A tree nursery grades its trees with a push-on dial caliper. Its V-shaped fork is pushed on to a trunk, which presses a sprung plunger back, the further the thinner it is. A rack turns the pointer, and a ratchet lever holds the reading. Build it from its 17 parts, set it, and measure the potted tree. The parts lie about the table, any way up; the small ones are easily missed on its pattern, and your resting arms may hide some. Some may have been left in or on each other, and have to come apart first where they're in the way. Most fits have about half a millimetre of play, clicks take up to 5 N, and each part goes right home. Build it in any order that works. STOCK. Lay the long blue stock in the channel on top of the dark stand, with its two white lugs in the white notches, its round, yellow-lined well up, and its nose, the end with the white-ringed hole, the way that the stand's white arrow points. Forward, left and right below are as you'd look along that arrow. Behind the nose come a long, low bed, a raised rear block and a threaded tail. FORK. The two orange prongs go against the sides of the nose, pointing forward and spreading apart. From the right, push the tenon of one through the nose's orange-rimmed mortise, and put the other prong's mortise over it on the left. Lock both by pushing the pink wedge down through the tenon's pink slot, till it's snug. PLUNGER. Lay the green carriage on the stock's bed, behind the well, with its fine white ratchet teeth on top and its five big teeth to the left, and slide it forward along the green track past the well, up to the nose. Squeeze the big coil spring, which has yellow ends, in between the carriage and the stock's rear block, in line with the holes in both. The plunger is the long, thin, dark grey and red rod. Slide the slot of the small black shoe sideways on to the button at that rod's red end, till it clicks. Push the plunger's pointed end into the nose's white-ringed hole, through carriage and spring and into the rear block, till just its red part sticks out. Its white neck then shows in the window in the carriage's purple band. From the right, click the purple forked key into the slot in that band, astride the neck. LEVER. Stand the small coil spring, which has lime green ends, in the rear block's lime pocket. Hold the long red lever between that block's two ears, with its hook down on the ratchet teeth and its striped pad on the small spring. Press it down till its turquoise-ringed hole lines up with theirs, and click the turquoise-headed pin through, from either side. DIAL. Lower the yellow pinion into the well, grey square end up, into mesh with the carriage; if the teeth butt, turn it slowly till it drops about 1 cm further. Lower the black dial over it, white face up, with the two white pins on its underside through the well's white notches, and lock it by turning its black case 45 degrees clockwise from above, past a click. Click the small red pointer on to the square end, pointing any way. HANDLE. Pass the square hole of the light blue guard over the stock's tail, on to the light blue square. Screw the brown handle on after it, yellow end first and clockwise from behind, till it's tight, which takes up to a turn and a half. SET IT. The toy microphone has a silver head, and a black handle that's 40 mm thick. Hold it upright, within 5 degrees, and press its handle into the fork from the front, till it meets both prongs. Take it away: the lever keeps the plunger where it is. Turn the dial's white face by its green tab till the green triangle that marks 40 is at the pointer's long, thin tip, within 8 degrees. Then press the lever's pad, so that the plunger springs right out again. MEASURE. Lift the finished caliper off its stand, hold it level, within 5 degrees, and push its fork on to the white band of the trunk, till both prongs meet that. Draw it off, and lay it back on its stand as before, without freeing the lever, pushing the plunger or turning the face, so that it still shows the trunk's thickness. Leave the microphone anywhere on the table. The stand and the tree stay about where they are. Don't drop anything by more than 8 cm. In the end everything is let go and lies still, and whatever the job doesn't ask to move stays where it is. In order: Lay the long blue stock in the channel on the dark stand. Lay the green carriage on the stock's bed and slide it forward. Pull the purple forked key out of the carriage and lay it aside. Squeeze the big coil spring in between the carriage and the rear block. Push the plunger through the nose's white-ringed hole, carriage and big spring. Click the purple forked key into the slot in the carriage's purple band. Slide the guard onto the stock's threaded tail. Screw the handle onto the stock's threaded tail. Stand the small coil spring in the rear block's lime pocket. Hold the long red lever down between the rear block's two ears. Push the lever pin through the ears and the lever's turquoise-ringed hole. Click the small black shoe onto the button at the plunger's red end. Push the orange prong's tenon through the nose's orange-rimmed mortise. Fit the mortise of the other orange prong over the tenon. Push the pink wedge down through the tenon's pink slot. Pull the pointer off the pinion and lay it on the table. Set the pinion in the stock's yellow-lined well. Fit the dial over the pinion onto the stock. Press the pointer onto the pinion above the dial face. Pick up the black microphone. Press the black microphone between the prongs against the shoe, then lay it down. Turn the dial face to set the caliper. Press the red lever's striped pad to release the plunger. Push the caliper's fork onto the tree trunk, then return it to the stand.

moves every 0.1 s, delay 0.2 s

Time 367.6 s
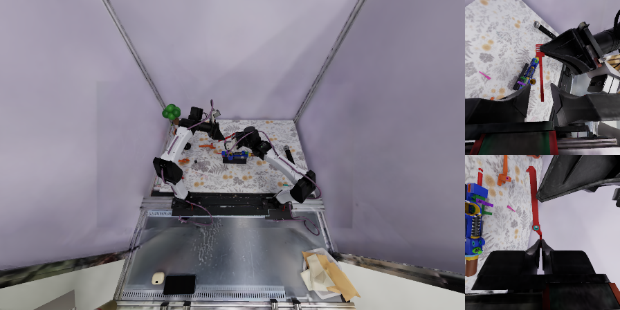C560 R503671386435543563480411541005 L486670380589543513534453419046

L512502504500497500485
L512505504
L510507504
L507510504
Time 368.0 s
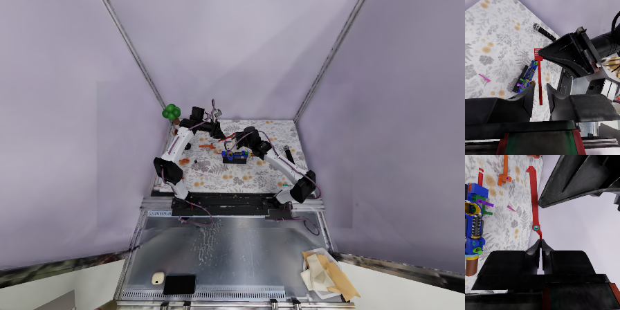C560 R503671386435543563480411541005 L489669380590542514534454418027

L506513503498498501500
L506516502497499502500
L506518501496499502500
L506518501496499502500
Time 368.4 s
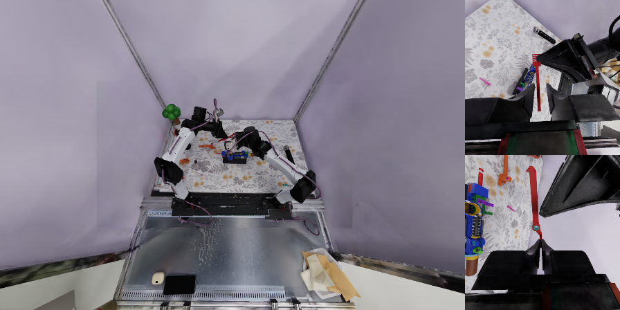C560 R503671386435543563480411541005 L492669381590541515534455417027

L503517502496499502500
L501516502497498503500
L499516502497498503500
L499514502497498502500
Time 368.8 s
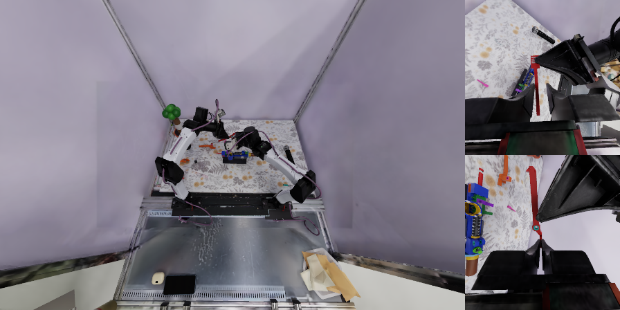C560 R503671386435543563480411541005 L494669380590540514533454417027

L499514501497498502500
L499514501497498502500
L498512501497499502500
L499505501
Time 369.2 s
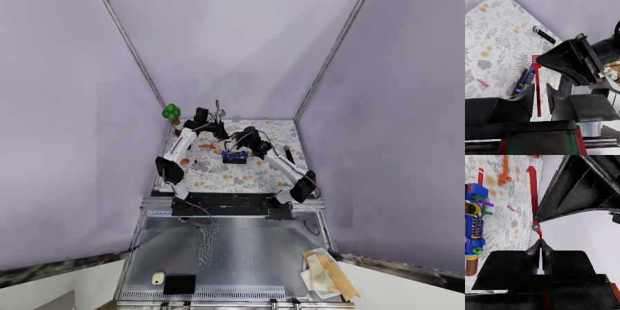C560 R503671386435543563480411541005 L494670381590541514534454418027

hold
hold
hold
hold
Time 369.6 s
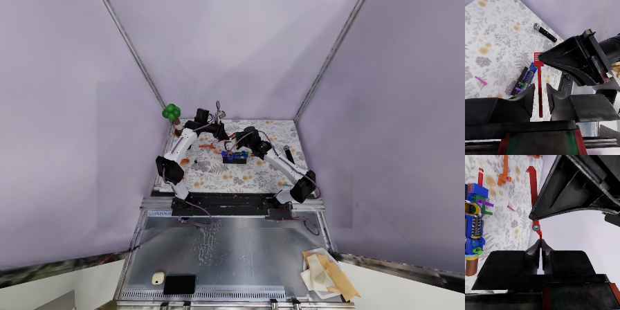C560 R503671386435543563480411541005 L494673381589543514535453419027

hold
L499499499500500500474
L499499499500500500474
L499499499500500500485
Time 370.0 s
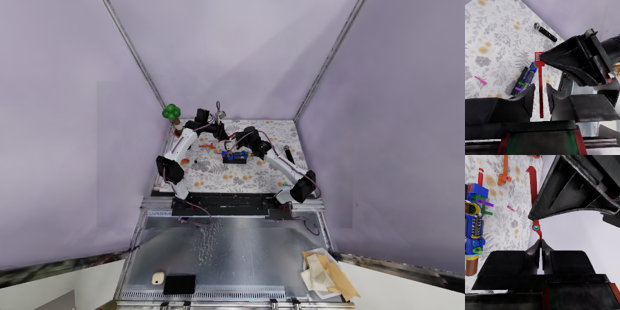C560 R503671386435543563480411541005 L494674381589543514535453419021

L499499499500500500494
L499499499500500500494
L499499500500500500494
hold
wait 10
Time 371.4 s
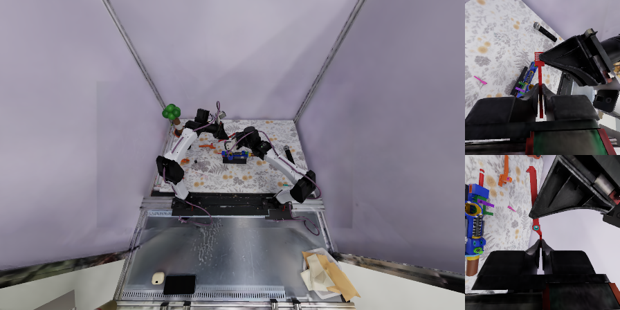C560 R503672385435543562480411542005 L494674381589543514535452419007

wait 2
R501501499500500499518
R501502499500500499518
R507500493499500499516
R513498489498500498500
R514496488
R520484482500500500500
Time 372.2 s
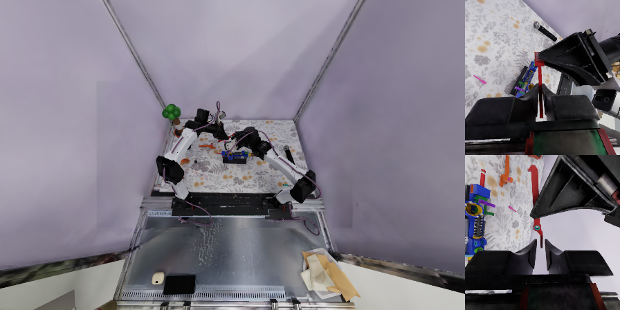C560 R503673385435544562480412542021 L494674380589543513535452420007

R526476478502501501500
R522480481
R515487486
R507497493
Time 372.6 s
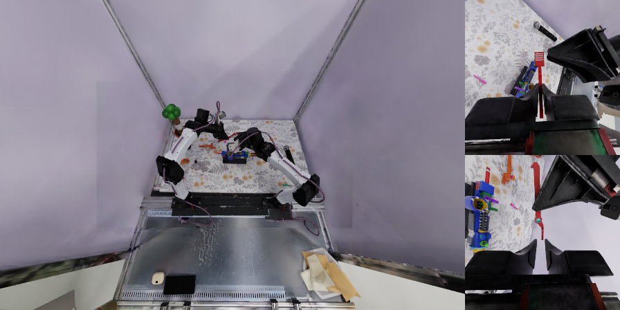C560 R508669381435544563480411542021 L494674380589543513535452420007

R504505497
R503505498
R503504498
R503503498
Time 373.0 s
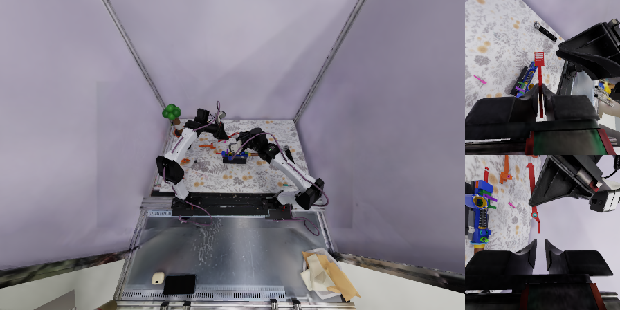C560 R510666379435542563482411541021 L494674381589543513535452419007

R502501499
hold
R500498499
R500497499
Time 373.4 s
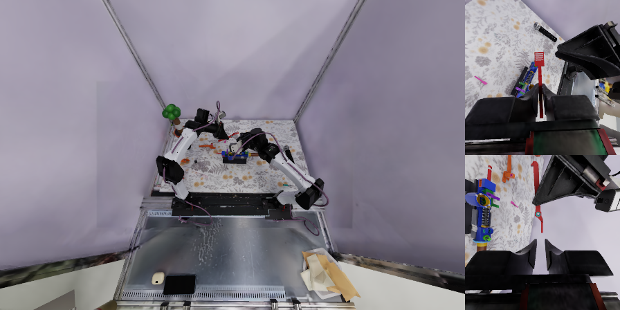C560 R511667379436544563480412542021 L494673381589543514535453419007

R499497499
R499497499
R500497499
R500497499
R500497500
R500498500
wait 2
R501499500500501501520
R501500500499501501520
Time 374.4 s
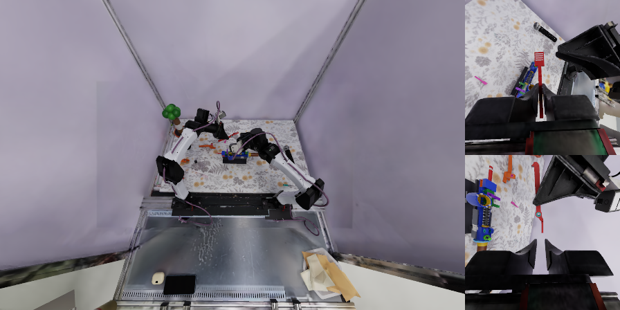C560 R511667379436544562480412542021 L494673381589543514535453419007

R505504498496505502523
R508509496492508503510
R514514492487514505507
R519518489484518506500
